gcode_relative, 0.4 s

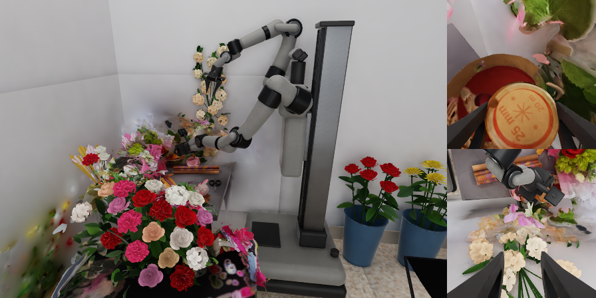R 394 -148 427, 29 0 -96, 96 0 29, 34. L 584 -178 85, 69 -55 -48, -62 -78 0, 60. Camera 131 1233 631, 13 -93 -34, -99 -14 0

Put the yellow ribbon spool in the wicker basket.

T1 G91 G1 X0.0 Y0.0 Z0.0 A0.0 B0.0 C0.0 S34.7
T2 G91 G1 X10.7 Y0.6 Z-0.5 A-0.3 B-0.1 C4.3 S48.3
